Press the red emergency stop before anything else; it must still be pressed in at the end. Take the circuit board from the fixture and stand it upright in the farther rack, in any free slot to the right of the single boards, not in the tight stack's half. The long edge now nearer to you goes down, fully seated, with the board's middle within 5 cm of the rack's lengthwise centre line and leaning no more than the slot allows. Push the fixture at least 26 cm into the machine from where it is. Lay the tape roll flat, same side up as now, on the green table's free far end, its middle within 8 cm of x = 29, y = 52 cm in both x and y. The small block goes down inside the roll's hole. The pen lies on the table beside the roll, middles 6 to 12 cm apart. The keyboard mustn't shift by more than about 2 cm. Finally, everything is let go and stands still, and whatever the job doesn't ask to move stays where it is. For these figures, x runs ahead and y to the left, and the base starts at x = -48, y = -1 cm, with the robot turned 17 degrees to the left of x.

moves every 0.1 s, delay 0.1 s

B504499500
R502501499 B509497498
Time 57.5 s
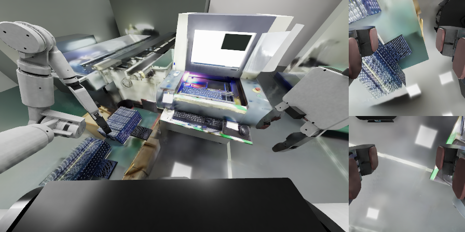C548 R609597307494600497502503600101e667547299 L389628341502599487576490435102e363585316 E500548

R502501499 B514496497
B517495497
B518495497
B518494496
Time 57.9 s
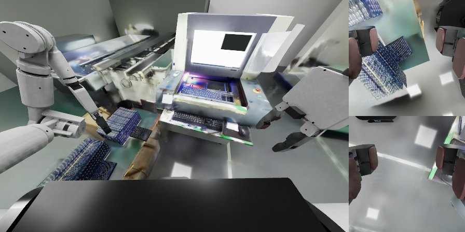C548 R605597305494600497501503600101e664547296 L385628338502599488576490436102e359585312 E500548

B518494496
B518494496
B519494496
B519495496
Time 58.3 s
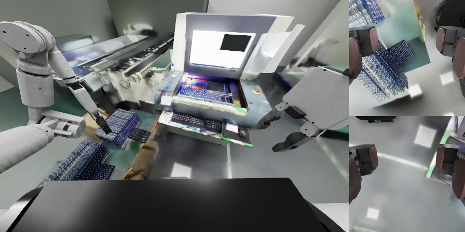C548 R606595308494600497503503600101e665545299 L387626344502599488575490434102e360583319 E500548

B519495496
B518494496
B518494496
B518494496
